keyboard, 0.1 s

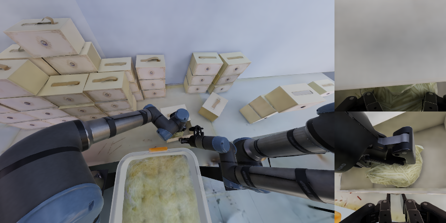R 135 718 165, -50 83 26, 87 46 19, 21. L 97 747 231, 0 100 0, 99 0 15, 65. Camera 785, 4 87 49, 100 -4 0

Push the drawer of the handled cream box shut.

R> x21 L> a1 r12
